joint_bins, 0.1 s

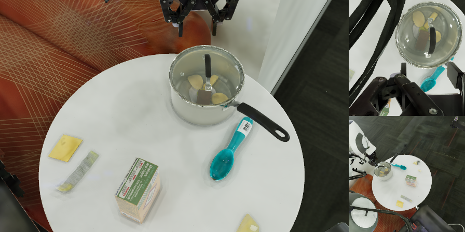R joints 9 37 -39 -85 22 114 95, 656 -247 261, 0 -1 -100, 79 -62 0, 60. Camera 253 -644 875, 34 39 -86, 75 -66 0

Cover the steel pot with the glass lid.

done
